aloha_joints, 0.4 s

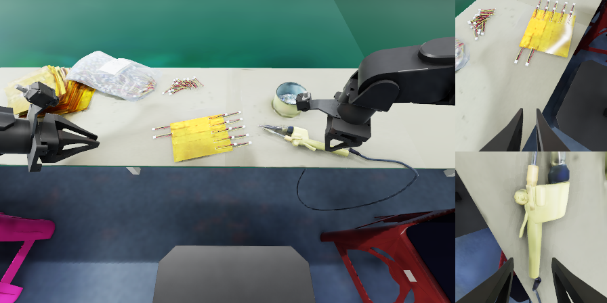R joints -85 49 111 -110 -76 7 68, 472 -206 45, -1 0 -100, 95 -32 -1, 43. L joints 80 -85 -108 111 63 -27 -15, 438 301 85, 37 -61 -70, -86 -51 -2, 15. Torso joints 120. Base. Camera 217 26 426, 50 0 -86, 1 -100 0
[1.393, -1.481, -1.885, 1.938, 1.097, -0.465, -0.257, 0.15, -1.487, 0.857, 1.929, -1.920, -1.324, 0.129, 1.194, 0.43, 0.120, 0.000, 0.000, 0.000]

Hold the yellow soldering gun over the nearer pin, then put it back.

[1.391, -1.481, -1.887, 1.933, 1.096, -0.465, -0.255, 0.14, -1.487, 0.856, 1.929, -1.918, -1.321, 0.129, 1.194, 0.44, 0.120, 0.000, 0.000, 0.000]
